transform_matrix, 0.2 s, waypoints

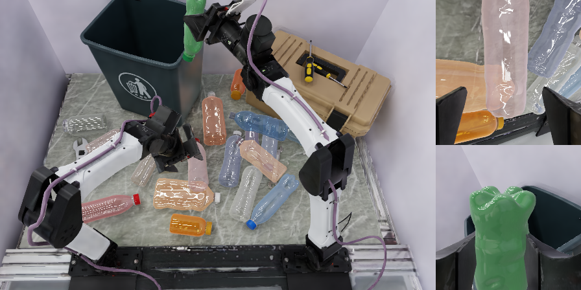R 505 43 459, 73 65 23, 68 -64 -36, 48. L 269 76 124, 34 -36 -87, 23 -86 44, 88. Camera -175 14 957, 52 -3 -85, -2 -100 3
right matrix: 0.088 0.681 0.727 0.505 -0.418 -0.637 0.647 0.043 0.904 -0.361 0.229 0.459; gripper: 0.048
left matrix: 0.912 0.234 0.336 0.269 0.353 -0.865 -0.357 0.076 0.208 0.444 -0.872 0.124; gripper: 0.088

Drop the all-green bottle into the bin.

right matrix: -0.077 0.682 0.727 0.521 -0.622 -0.603 0.500 0.066 0.779 -0.414 0.471 0.502; gripper: 0.006
left matrix: 0.915 0.223 0.336 0.269 0.345 -0.865 -0.365 0.076 0.209 0.450 -0.868 0.124
